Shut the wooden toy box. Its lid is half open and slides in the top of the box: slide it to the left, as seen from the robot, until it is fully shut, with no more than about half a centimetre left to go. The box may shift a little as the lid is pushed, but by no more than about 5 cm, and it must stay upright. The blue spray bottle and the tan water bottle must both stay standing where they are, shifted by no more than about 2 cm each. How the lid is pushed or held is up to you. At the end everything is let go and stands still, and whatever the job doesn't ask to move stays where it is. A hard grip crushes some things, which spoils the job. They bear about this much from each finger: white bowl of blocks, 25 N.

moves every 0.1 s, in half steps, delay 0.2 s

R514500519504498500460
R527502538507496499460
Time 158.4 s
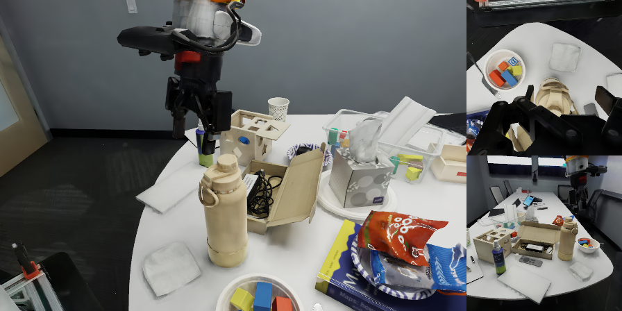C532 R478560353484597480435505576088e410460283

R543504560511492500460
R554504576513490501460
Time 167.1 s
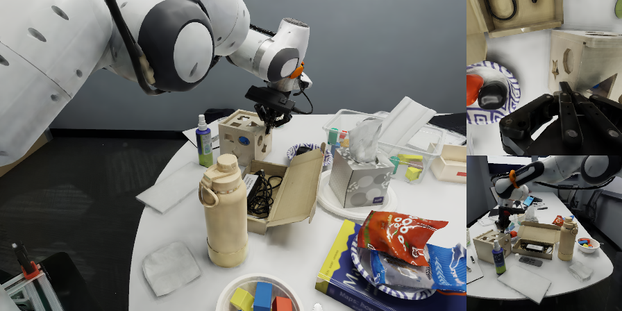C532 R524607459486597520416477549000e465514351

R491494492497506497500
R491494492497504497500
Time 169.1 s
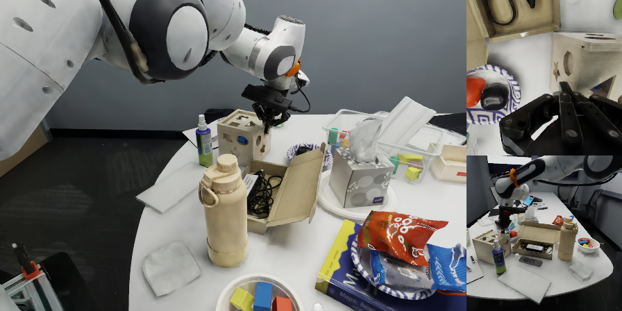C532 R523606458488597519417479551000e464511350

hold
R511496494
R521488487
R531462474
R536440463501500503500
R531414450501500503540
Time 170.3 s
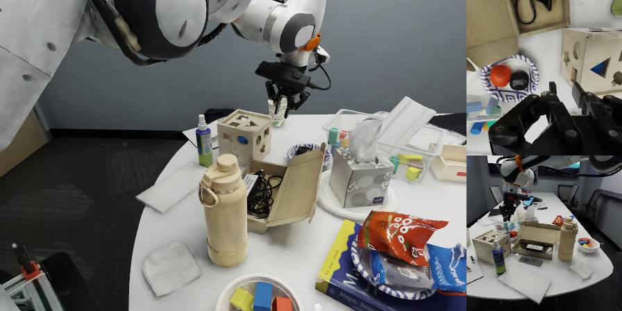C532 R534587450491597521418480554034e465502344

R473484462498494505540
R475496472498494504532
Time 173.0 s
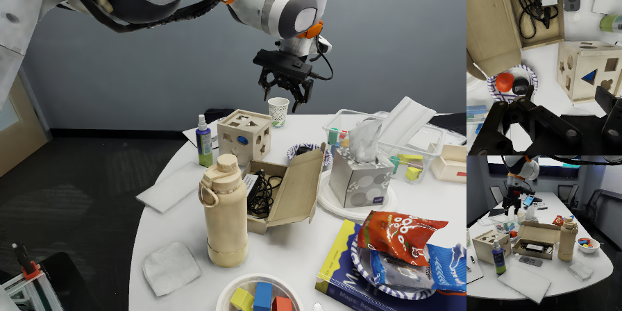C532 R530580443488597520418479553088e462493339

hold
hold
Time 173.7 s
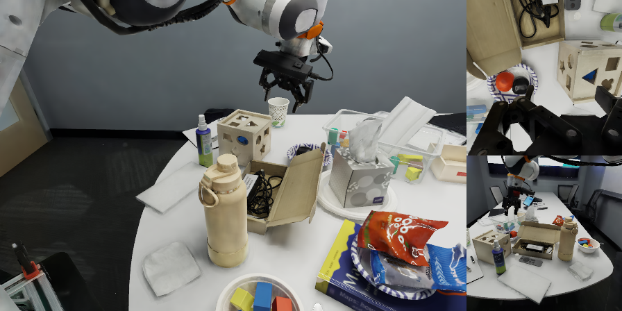C532 R530580443488597520418479553088e463494339

done
